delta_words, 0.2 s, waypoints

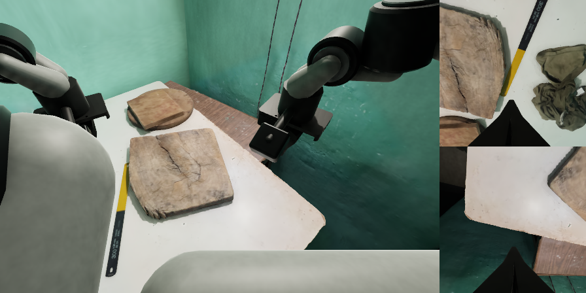R 123 302 283, 0 100 0, -79 0 61, 0. L -238 300 282, 0 100 0, -86 0 -50, 0. Base. Camera 545, 0 72 69, 100 0 0

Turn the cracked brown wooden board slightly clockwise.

R down 1 tipaway 0 L left 4 down 2 away 3 ccw 1
